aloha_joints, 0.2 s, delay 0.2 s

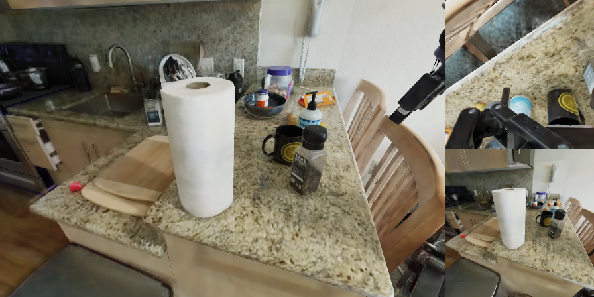R joints -1 -54 7 -157 -3 122 10, 356 11 207, 32 -12 -94, 12 99 -9, 88. Camera 269 559 392, 67 -52 -53, -63 -78 -3
[-0.016, -0.950, 0.117, -2.737, -0.055, 2.125, 0.182, 1.00]

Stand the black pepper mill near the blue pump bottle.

[0.026, -0.974, 0.263, -2.780, 0.008, 2.271, 0.369, 1.00]
